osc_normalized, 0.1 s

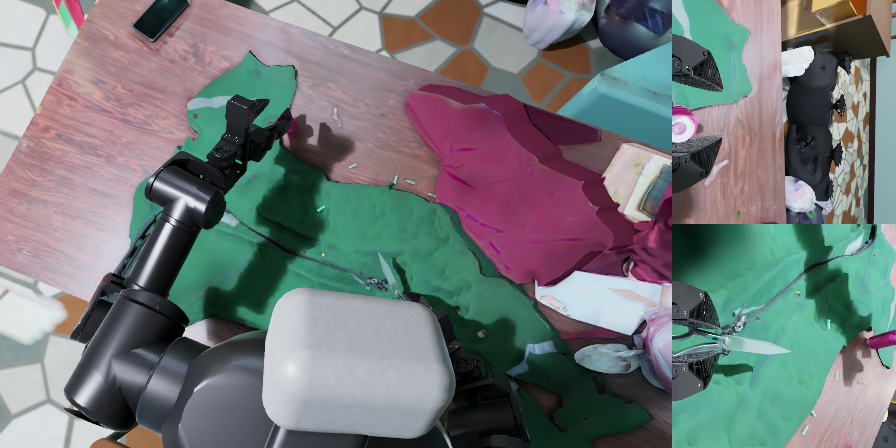R 222 -96 88, 42 56 -71, 80 -60 -1, 21. L 519 317 141, 84 -5 -54, -6 -100 0, 44. Camera 137 23 1185, 17 7 -98, 37 -93 0

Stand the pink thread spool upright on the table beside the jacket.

[0.000, 0.000, 0.000, 0.000, 0.000, 0.000, 1.00, -0.031, -0.012, -0.003, -0.002, -0.025, 0.001, -0.51]
